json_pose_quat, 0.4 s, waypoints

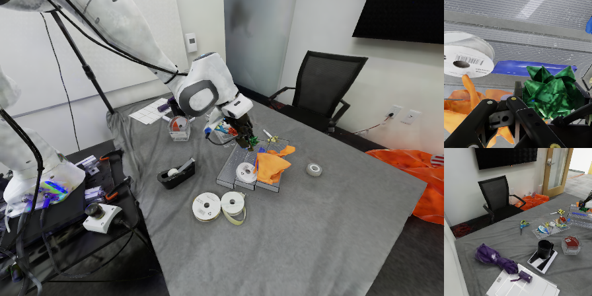R 656 -327 128, 32 -28 -90, 77 64 8, 56. Camera 309 -654 537, 40 62 -67, 81 -58 -6
{"arm": {"position": [0.656, -0.327, 0.128], "rotation": [0.211, 0.424, 0.879, -0.056], "gripper": 0.056}}

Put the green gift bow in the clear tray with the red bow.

{"arm": {"position": [0.692, -0.182, 0.155], "rotation": [0.152, 0.364, 0.918, -0.039]}}
